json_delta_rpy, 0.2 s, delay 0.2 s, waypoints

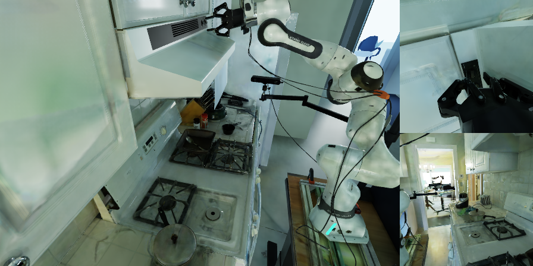R 642 -345 720, 98 3 -20, -20 22 -95, 47. Camera 392 683 803, 23 -81 -54, -96 -27 0

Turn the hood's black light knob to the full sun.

{"arm": {"position": {"x": 2.0, "y": -5.0, "z": 8.2}, "rotation": {"roll": -0.7, "pitch": -1.5, "yaw": -1.7}, "grip": 0.52}}
